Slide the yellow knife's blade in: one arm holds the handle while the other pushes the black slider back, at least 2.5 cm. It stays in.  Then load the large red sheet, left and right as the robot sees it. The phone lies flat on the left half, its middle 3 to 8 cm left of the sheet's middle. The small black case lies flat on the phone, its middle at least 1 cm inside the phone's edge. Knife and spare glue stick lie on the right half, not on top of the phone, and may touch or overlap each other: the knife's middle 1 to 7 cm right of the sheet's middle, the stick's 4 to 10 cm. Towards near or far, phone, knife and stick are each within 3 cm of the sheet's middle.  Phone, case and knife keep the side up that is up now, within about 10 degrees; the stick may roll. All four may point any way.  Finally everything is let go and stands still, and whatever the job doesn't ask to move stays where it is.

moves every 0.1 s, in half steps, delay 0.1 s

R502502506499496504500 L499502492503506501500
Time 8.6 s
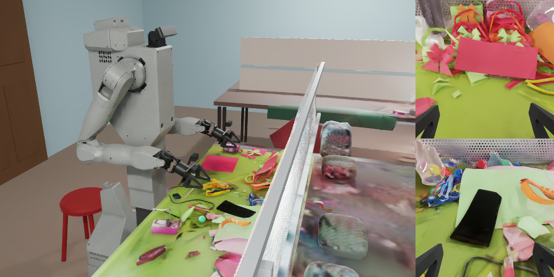C520 R495690620586538466464498407089e349676683 L540689740587538469467499406089e389676788

R505512513502492510500 L500498483503514501500
R513516529500482519494 L501500461508532504500
R521516541501472525494 L502500446512544504500
R529516551499464532490 L503500433517556505495
R531516550496460536494 L505500430519562506495
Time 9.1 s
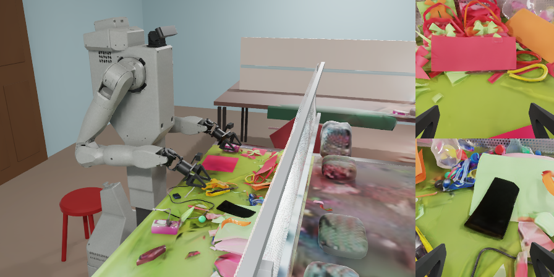C520 R498693627583551478478495403081e351677673 L539691732576544453447502416088e398677797

R535516555497456537490 L504502424522566507494e651492607
R536516553495456540493 L504502418524572506500e675484602
R526526542495458538489e571418162 L503502414526578508495e698474594
R523512528496472529493e576394164 L506500440519558506500e655476569
R521524539493464541500e629342117 L507500438521562505500e672468557
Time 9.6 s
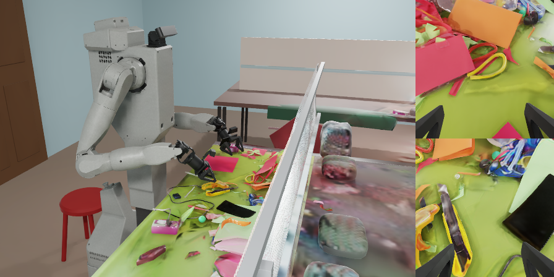C520 R506694640573568501509492401064e361678644 L538693716548555431416506446079e423676814

R518538555494452555494e691296095 L510500435523566504500e685462539
R521546558491442569494e753254089 L509502424524572506500e697458516
R514554538486442573493e773236114 L509502418524578508494e709452495
R501572521481440581500e786218139 L508502410527586509494e719448470
R485602501478448580500e765228174 L507502414527584509495e710446456
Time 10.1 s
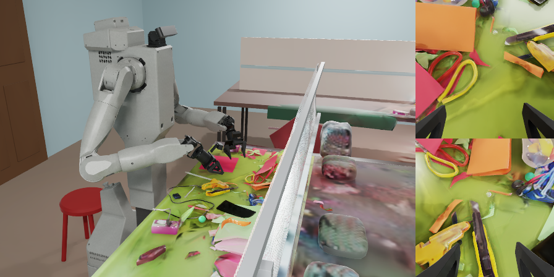C520 R514691655570569516527496404053e373672619 L537695703518565426402506482074e451671820

R475626479475458579500e746238204 L511502419527584509500e703446443
R468634452474466575500e724242227 L512500434524574508500e679448443
R461640429473472572500e703248250 L514496444524564506500e655452446
R457636409471480568500e678260274 L515494460518550504500e622460456
R455628393471486561500e653276295 L516490475513536502500e590468467
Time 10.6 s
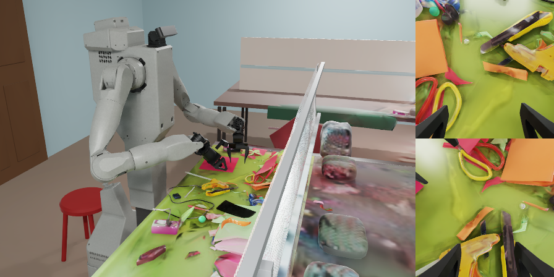C520 R517693668561575528542500409052e388664604 L536697693492571430401501513071e471667815

R454618380472492557500e632290318 L519488487508522499500e561476480
R456608371472496553500e612308338 L517486494503508497500
R459596368472500546500e592326360 L506490500
R464584371474504541500e574346382 L496500501
R468570377478506533500e558368402 L494500500
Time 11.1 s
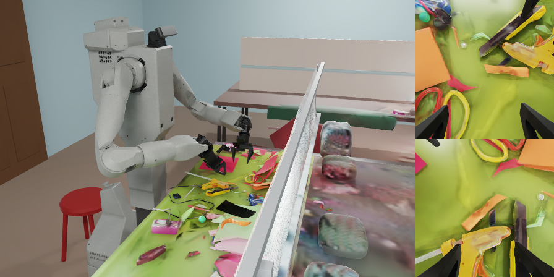C520 R515701669549582529550501413052e400652591 L539695690484575435403500525071e482663811

R476556387480508528500e543390420 L496498499
R482540402484508521500e531414440 L496498499
R493526422488508513500e521438458
R502510446492506507500e510462475
R508500474
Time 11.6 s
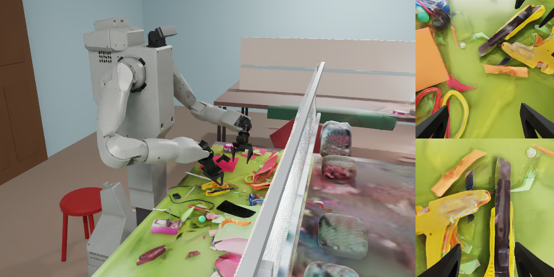C520 R511709656538590521547500412052e406639581 L539696690484575436403500525071e481663811

R505500496
R496506506
R496508506
R498508505
R497506503
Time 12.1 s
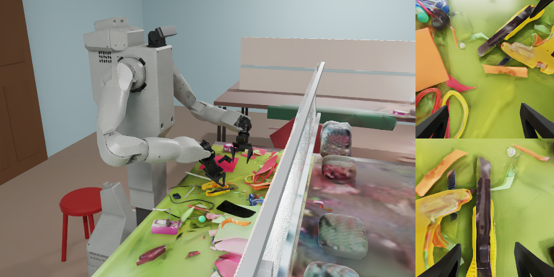C520 R512708653539590518546498411052e406636579 L539696690484575436403500525071e481663811

R497504503
hold
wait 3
R499514498500498500500
R497530497500496500500
R497542497
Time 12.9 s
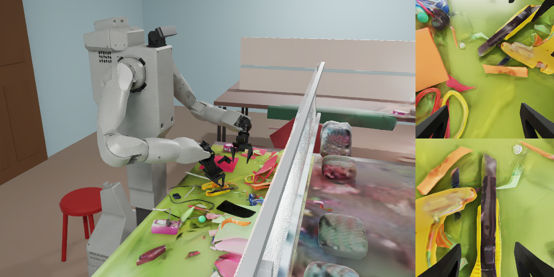C520 R511710654538591519547499412052e407637580 L539696690484575436403500525071e481663811

R501542496e518488496
R502534499e521484494
R508522497
R518502491499500496463
R508500497499498498463
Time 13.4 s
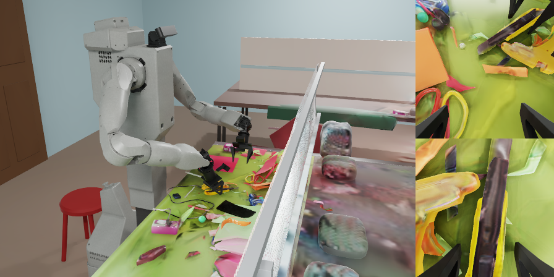C520 R510719654537591520548500412046e409636579 L539696690484575436403500525071e481663811

R502500499500500500477
R502500499500500500480
R500500500500500500480
R502500499500500500480
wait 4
R498488494
R497478491500502500490
R496470484499512498490
R498466477499520498490e488480485
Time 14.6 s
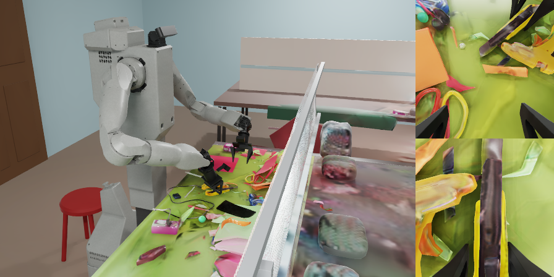C520 R510718653537591520547500412037e409636579 L539696690484575436403500525071e481663811

R499476473499534498490e487490492
R495488474500544500490
R501492478499540496490
R488506496502530499490
R487518500503514501490
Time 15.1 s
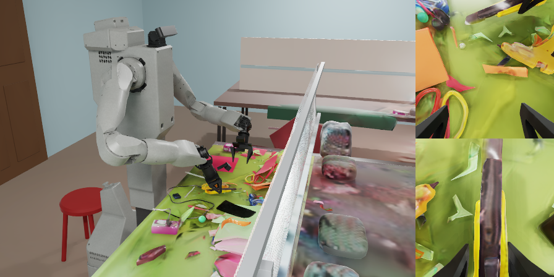C520 R510714646542590506518498402037e405635579 L539696690484575436403500525071e481663811

R495520498
R502518493e505492496
R507514489e509492495
R507504491
R509498490
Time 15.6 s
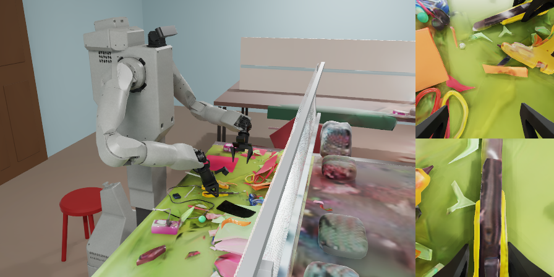C520 R508719647541591506515500401037e405636579 L539696690484575436403500525071e481663811

R506496494
R504498494
R505498496
R504498494
R503498497
hold
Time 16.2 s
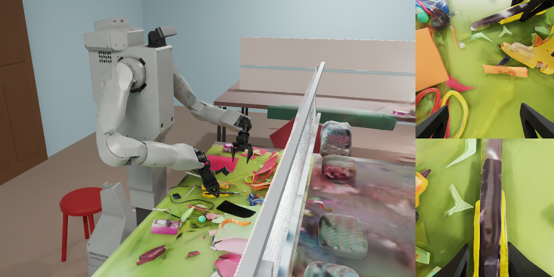C520 R508719647542591506514500401037e405636579 L539696690484575436403500525071e481663811

hold
R501496491
R503494484
R502498482
R503502480
R502502487
R501500491
R499500492
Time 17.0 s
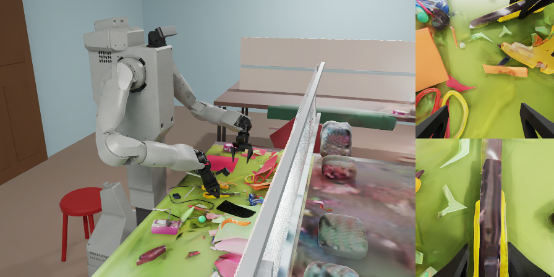C520 R509720645542590507515501401037e404635579 L539696690484575436403500525071e481663811

R499500492
R500500494
R500500494
hold
hold
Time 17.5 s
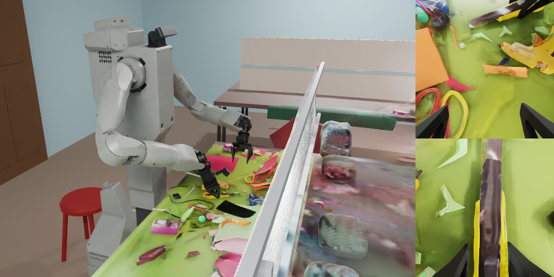C520 R509720644542590507515501401037e404635578 L539696690484575436403500525071e481663811

hold
hold
hold
R500500500500500500517 L499500496500504500500
R500500500500500500517 L497502492500506500500
R501486502500500500514 L495502481500514500500
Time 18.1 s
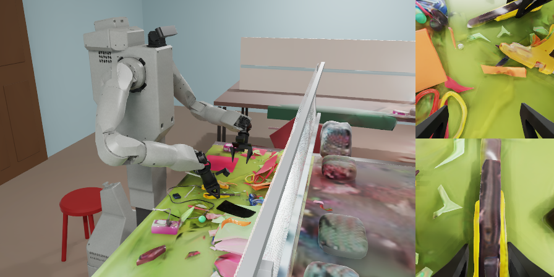C520 R509719643542590506514500401044e404635578 L538696690482575436404500527071e482663810

R498472511 L498500471501518497500
R498448511 L494498455501526496500
R498428513 L490496444501532496500
R493438511508486497500 L488496436501536497493
R484456510509474497500 L490496431499538496493
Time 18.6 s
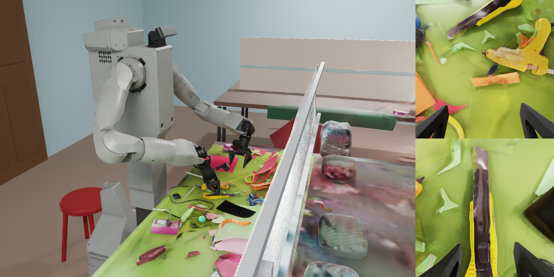C520 R509710642543590505514499401051e403631576 L534699683469576443412499547070e489662803

R473474508514456497508e478440468 L489494429499540496494
R467482502516442496508e478432468 L487496430501540496500
R468476499518434496510 L487496428501540496500
R471468491516430492506e478440474 L487494428501540496500
R462472495519424493508e480448480 L487496428501540497495
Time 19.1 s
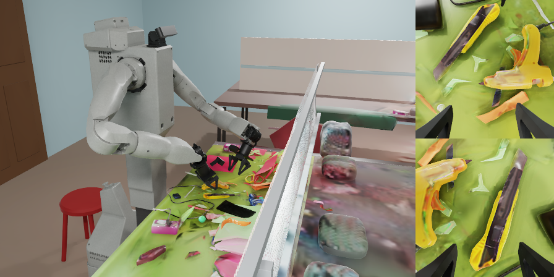C520 R503705643539587530551507414062e398620570 L529700669452578459434500575062e499659784

R451478499521418494506e484460485 L487496428499540498495
R448478498521416494509e490472491 L486498433499536498500e542462417
R445478496521414494506e498482494 L486500439501534496500e541456426
R447478496519416493508 L492504448501530496500
R451480494519420493506 L499506451499524496500
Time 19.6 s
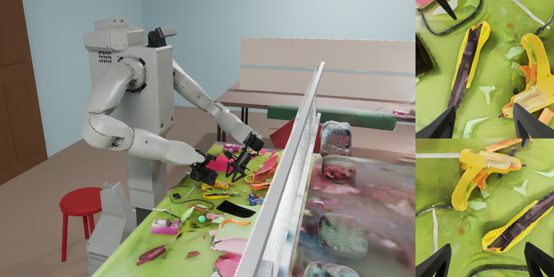C520 R494700643518579559589513457074e396613568 L523703655442579478462499593057e506653764

R465484498516440496507 L487516454498522501500
R482486504511458496500 L478526457500524500500e513472436
R488490513508470497500e513518506 L478526463500520500495e517468447
R485492516506478500500e506518506 L493514469499514498495
R488500515507490502500 L509494473497508499500
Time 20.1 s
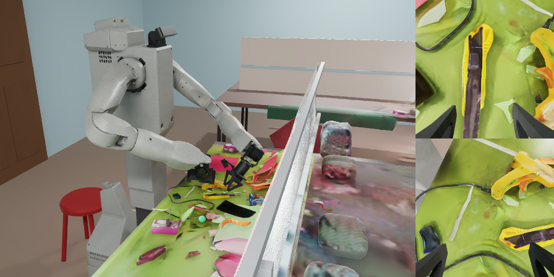C520 R489696640494573568599510498081e399613567 L519710647439579490481498598054e508649751

R482508515504494505500 L502498482
R490504512 L498500490e512482491
R494500513 L496502495e512484498
R494498513 L504498499
R492498513 L511490494
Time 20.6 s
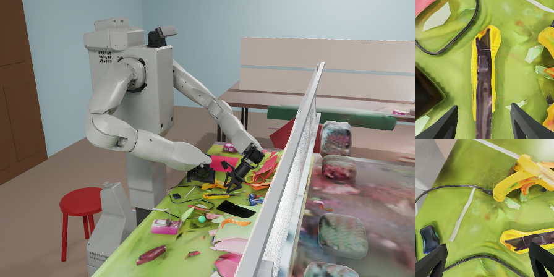C520 R488697640493572569599510500081e399614568 L518711644439579491484498599052e510646746

R495500510 L507492495
R496500506 L503496497
R497500503
hold
hold
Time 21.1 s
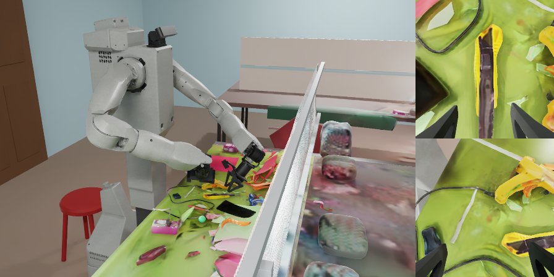C520 R487697641491572569599511501081e400615568 L520710644439579491484499599052e510645746

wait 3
R506510504 L496512501500500500493
R511518507500498500500 L492524503500498500493
R522532513500494500500 L491540503500498500493
R531542514500492500500 L489548506e497502499
R536542517 L490546508e501498497
R536534517 L494530502
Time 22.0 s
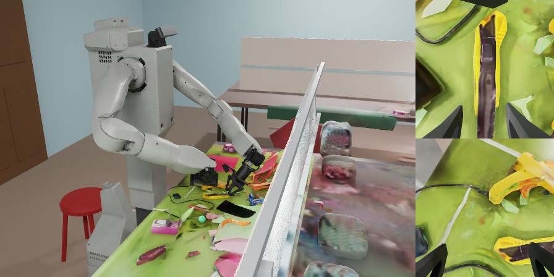C520 R491703643489572569599512504081e406618570 L519717645440579490482499598043e510646746

R536528512 L500508494498500501468
R539526507 L500500494500500500468
R534520505 L497500499500500500481
R524514506 L497500499500500500484
R511506502 L498500501500500500484e510490503
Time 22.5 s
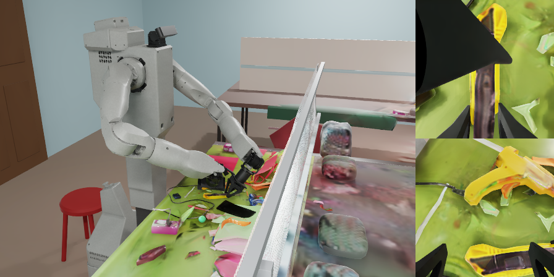C520 R499709646488571569599512505081e414624574 L519719645439579490482499598027e509646745

R504502499 L497502499500500500484e509490501
R501500497
R502500495
R501500497
hold
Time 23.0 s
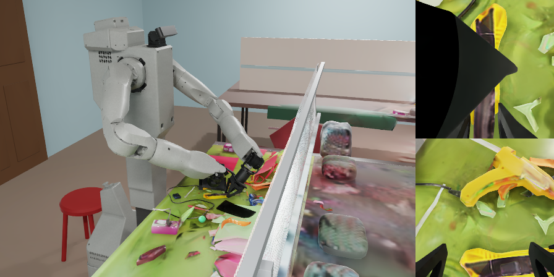C520 R500710646488571569599511505081e415624574 L519719644440579489482500598027e510645745

hold
hold
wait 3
R504504494
R505506490
R506508487500498500500
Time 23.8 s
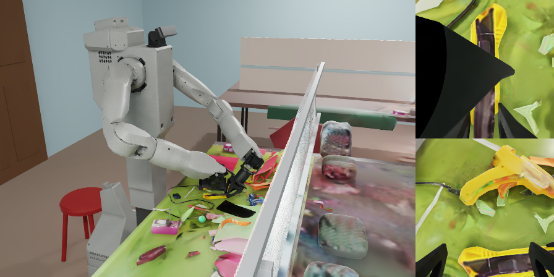C520 R501710646488572569599511505081e415624574 L519719644440579489482500598027e510645745

R505508492
R505510496
R501514502
R499516503
R497518503
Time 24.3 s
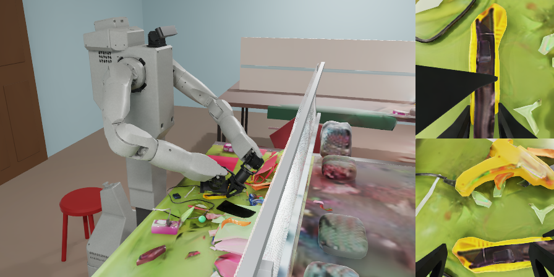C520 R502712643488572569599511506081e416625575 L519719644440579489482500598027e510645745

R497514503
R497516503
R499516504
R499514503
R500500500
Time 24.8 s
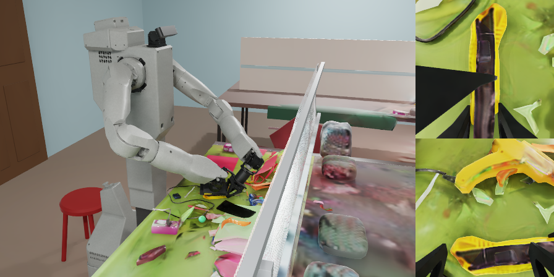C520 R501714643487571569599511508081e417626576 L519719644440579489482500598027e510645745

hold
hold
hold
R492504496500500500491
R485506495500500500491
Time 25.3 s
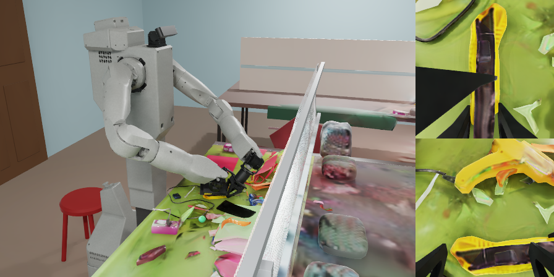C520 R502714644487571569599511507079e417626576 L519719644440579489482500598027e510645745

R479506495500500500484
R476508492501500502490
R473508491501498502485
R472508493501498502490
R467508491499498503484
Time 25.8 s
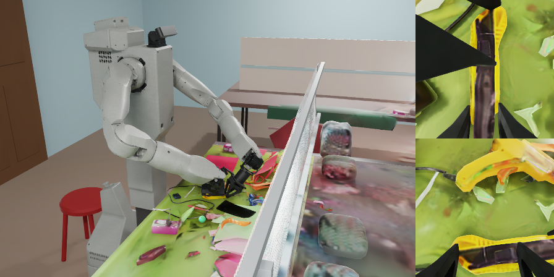C520 R501715643490571570599509506054e415626575 L518719644439579489483500598027e510645745

R465508491499498504490 L506500504
R468508493500496506495e480506499 L506500506
R468510493500496506490e481508500 L506500504
R466512493499498504490 L506500504
R469510492499498504494 L506500504
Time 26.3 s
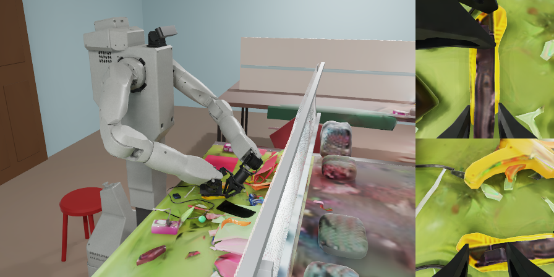C520 R498715642490571570599508506033e412626574 L517719644439578489483500599027e510645745

R476508494 L505500502
R482508496 L503498501
R482508498
R482508498
R482508498
R484506497
R486506497
R485506499
R485496495
R485486493
R486458484
R487432477 L505502502
